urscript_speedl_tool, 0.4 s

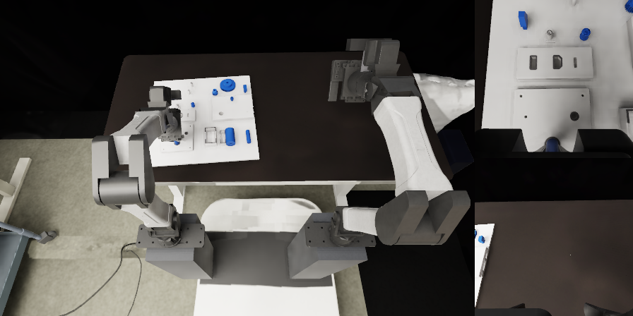R 287 612 528, -1 64 77, 100 1 0, 73. L -225 808 507, -3 87 49, 100 1 5, 13. Camera 848, -2 88 47, 100 2 0

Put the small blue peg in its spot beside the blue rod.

speedl(in_tool([0.000, 0.000, 0.000, 0.00, 0.00, 0.00]), a=5) # right
rq_move(5) # right
speedl(in_tool([-0.006, -0.001, -0.001, 0.00, -0.02, 0.00]), a=5) # left
rq_move(148) # left
